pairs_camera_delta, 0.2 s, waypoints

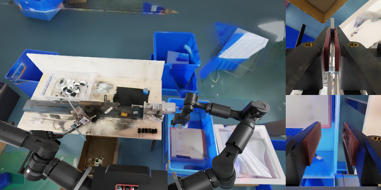R 254 235 1258, -1 44 90, -100 -6 2, 32. L -628 315 1254, 41 20 89, -60 -68 43, 5. Camera 1320, 2 -53 -85

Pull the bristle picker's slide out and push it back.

R: position x=+0 y=+0 z=+0 rotation rx=+0.0 ry=+0.3 rz=+0.3 grip=+1 | L: position x=-35 y=+22 z=-14 rotation rx=+0.1 ry=+0.4 rz=+0.8 grip=-5
